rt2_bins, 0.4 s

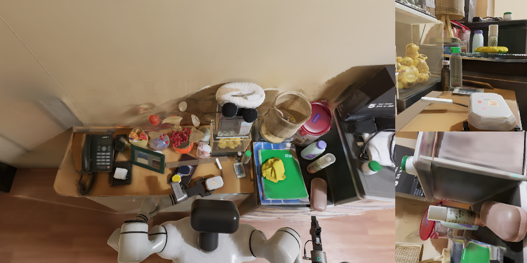R 106 -482 130, 98 -12 -18, -20 -15 -97, 0. L 256 -15 16, 42 -89 -17, -90 -43 0, 60. Camera 23 34 1190, 42 2 -91, 5 -100 0

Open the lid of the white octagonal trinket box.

0 127 174 130 93 129 157 255 128 128 128 128 128 128 182
